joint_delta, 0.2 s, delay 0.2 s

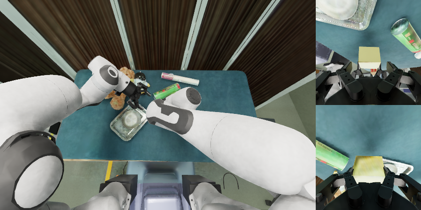R joints -7 8 36 -143 46 165 53, 463 3 140, 17 38 -91, -92 39 -1, 60. L joints 20 18 -24 -120 -38 114 -92, 496 80 181, -28 -65 -71, 92 -40 0, 85. Camera 198 3 858, 38 1 -92, 0 -100 -1

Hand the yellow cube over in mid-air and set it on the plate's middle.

R500500500500500500500460 L476523487473478559509501
